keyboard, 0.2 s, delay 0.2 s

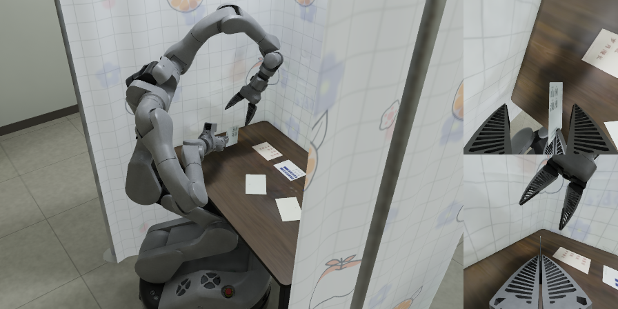R -26 1088 1730, 42 36 83, 91 -9 -41, 1. L 24 1031 1839, -50 87 1, 74 43 -52, 117. Camera 1227, 0 56 83, 100 0 0

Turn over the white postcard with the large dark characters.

R> d1 f3 s1 i3 e2 j7 x1 L> z2
